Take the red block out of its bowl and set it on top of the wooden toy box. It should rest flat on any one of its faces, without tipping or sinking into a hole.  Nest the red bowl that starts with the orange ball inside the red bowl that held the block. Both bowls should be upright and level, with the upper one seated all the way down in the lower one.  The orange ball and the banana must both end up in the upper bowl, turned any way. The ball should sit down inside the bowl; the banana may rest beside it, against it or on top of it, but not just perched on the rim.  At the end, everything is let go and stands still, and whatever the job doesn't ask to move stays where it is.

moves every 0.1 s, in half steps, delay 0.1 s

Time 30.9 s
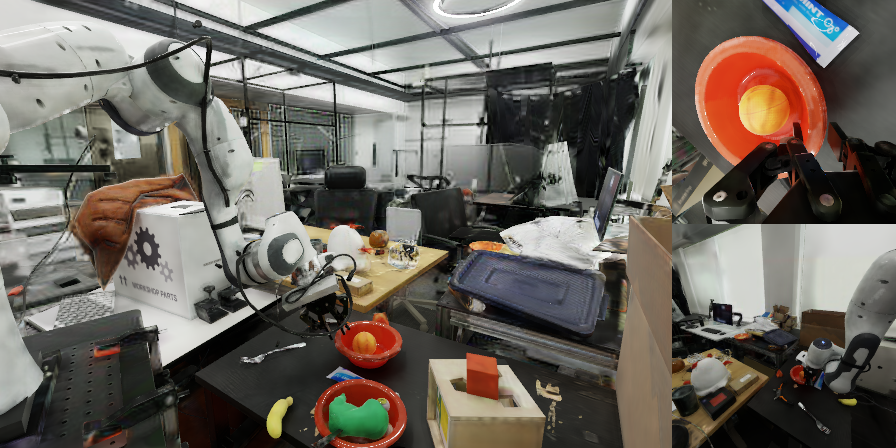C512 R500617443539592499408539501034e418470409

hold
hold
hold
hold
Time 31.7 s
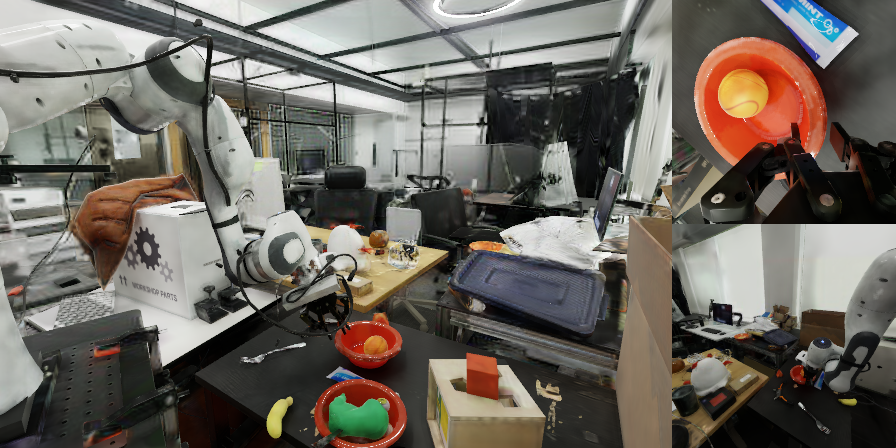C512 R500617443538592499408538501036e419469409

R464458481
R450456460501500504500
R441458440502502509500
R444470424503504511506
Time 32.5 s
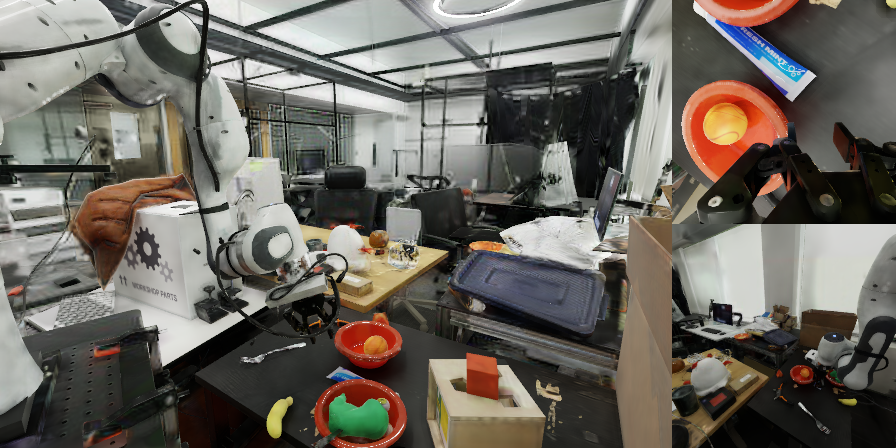C512 R490613430530595497405530503044e421458404

R455496421505506516500
R455496421505506516505
R452496423506506514500
R453496421506506514505
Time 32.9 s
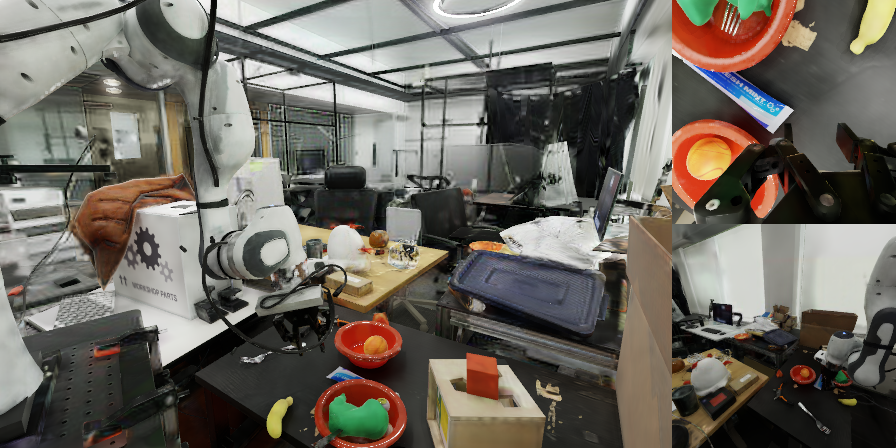C512 R484614419520598497402520506049e429454396

R451496420506506514500
R451496420505506516505
R453496421505506516500
R467494442505506510500
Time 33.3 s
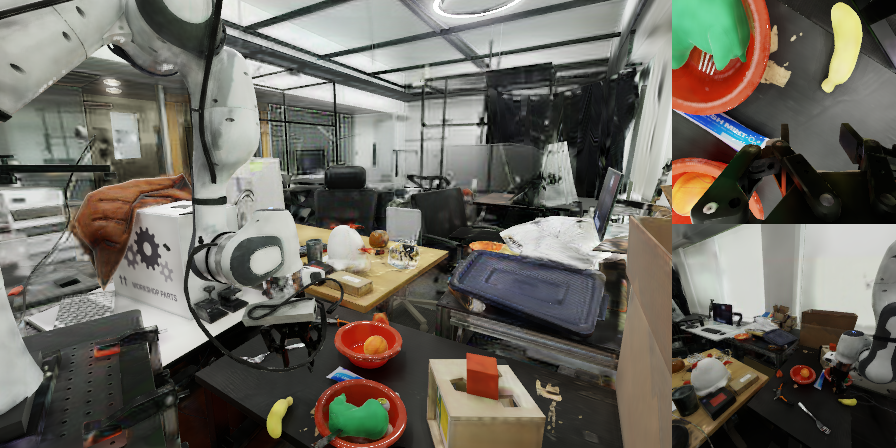C512 R477615408511599497401511509055e435450388

R470494447504506507500
R470496453504504507500
R467498457504504507500
R474498463505504506500
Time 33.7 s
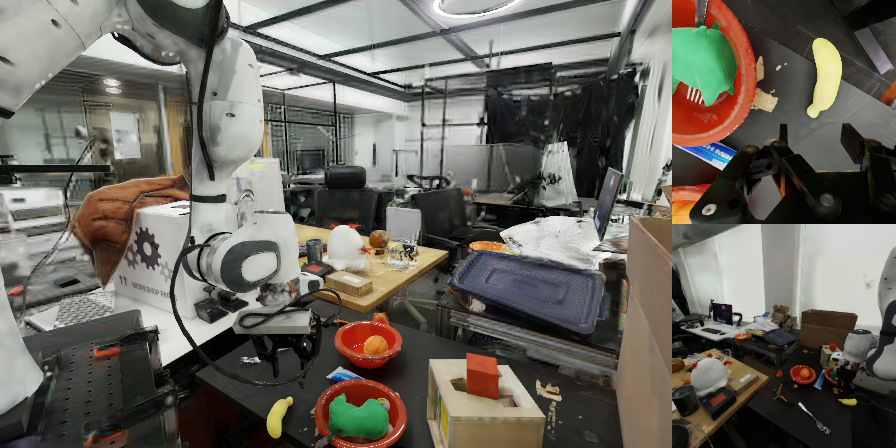C512 R473615400505600498401505511057e440448381

R477498466503504503505
R480498471503504503505
R480498475
R482498476
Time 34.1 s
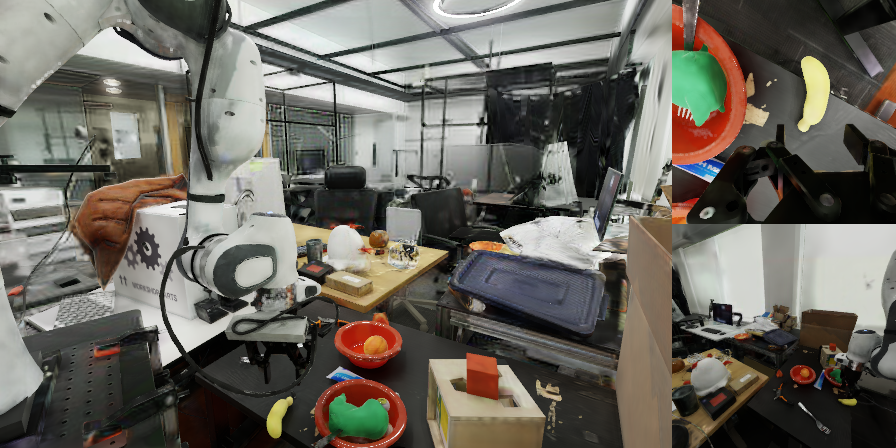C512 R470615395501600498401501512062e443448377

R484498476502504501500
R484498476
R484498476504504501500
R489496482
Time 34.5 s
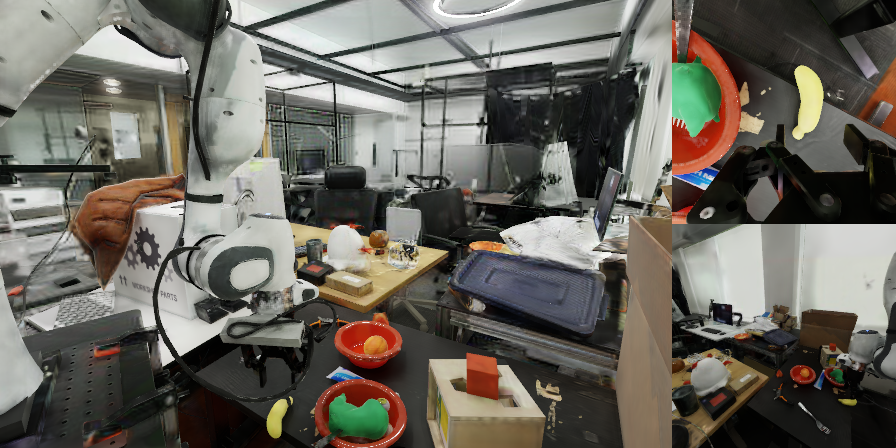C512 R469615393500600498401500513062e443447376

R491496487
R495496490
R494496492
R494496494
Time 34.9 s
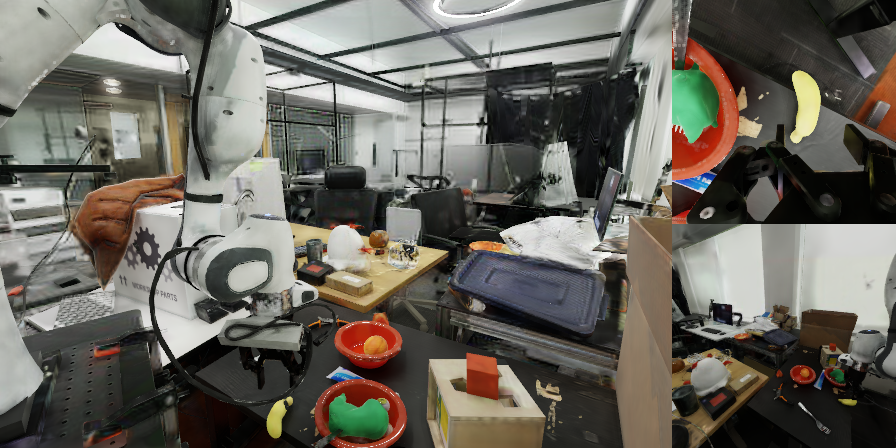C512 R468615392499600499401499513062e444447374

R494498494
R496498493
R498498493
R502498494
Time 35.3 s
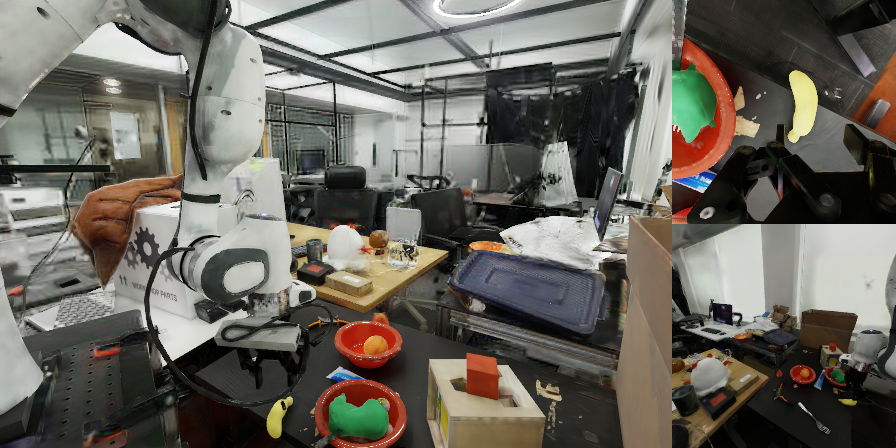C512 R467615392499600500401499513062e444447374

R504500495
R505500497
R503500497
hold
